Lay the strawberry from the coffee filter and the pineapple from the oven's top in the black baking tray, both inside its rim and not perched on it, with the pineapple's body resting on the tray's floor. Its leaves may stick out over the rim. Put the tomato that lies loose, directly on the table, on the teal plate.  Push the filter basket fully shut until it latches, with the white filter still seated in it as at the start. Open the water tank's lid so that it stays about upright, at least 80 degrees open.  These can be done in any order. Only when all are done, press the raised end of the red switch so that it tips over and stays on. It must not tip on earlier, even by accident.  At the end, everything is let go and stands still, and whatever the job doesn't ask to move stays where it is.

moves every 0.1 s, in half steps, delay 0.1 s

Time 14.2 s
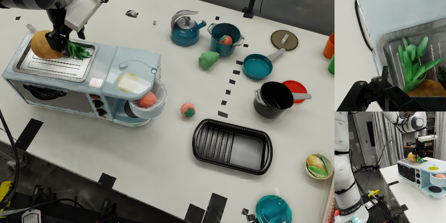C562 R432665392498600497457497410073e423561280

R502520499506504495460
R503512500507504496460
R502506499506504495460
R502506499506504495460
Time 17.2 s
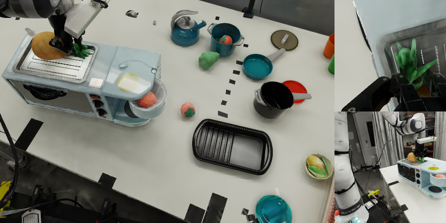C562 R432666391500600499455499411028e423559278

R573402472503502500490
R615412453504502502490
R650432433504504502490
R670448419505504503490
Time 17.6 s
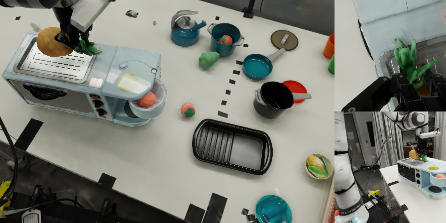C562 R447658386502600498453499412028e424558274

R671458411505504503490
R665460411507502505490
R661460412507502505490
R659460416507502505490
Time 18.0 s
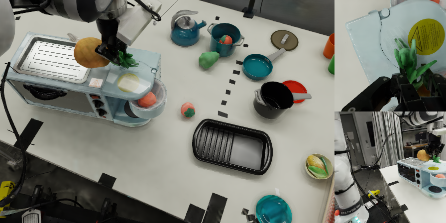C562 R475656372502600497449498414028e428556269

R659460418507502505490
R660460420508502504490
R660468426508502504490
R660474433508502504490
